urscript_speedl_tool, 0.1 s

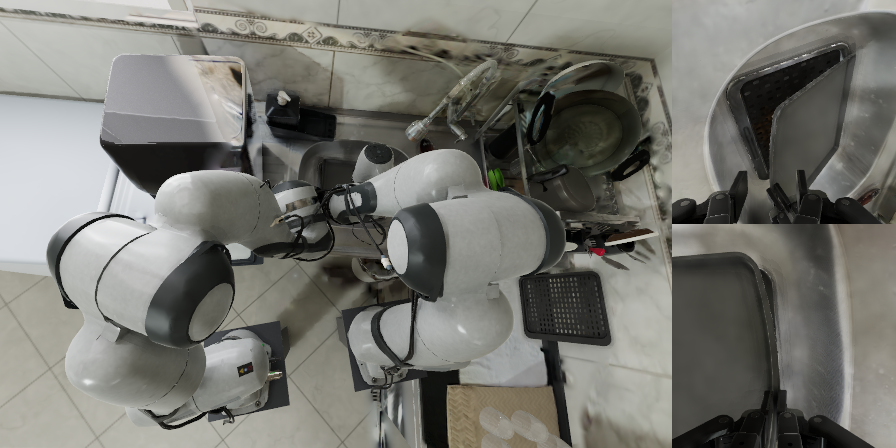R 153 1001 334, 0 100 -7, -5 -7 -100, 8. L 41 950 321, 51 78 37, 11 -49 87, 45. Camera 1014, 8 96 26, 100 -8 0

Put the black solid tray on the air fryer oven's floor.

speedl(in_tool([0.000, 0.000, 0.000, 0.00, 0.00, 0.00]), a=5) # right
rq_move(254) # right
speedl(in_tool([0.000, 0.000, 0.000, 0.00, 0.00, 0.00]), a=5) # left
rq_move(128) # left
